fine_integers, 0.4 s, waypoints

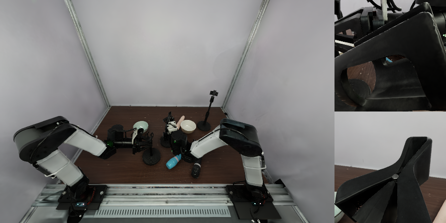R 315 -8 169, 97 23 -1, 23 -97 2, 26. L 201 96 136, 9 -98 -16, -100 -9 0, 24. Camera -187 11 670, 79 -2 -62, -1 -100 2
31487,-800,16852,-21154,-2701,-20938,2555,20094,9578,13640,14037,-12763,11919,2417

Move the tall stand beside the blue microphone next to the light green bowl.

31330,-330,19128,-21217,-2691,-21004,0,20079,9622,13086,14248,-12727,11759,0
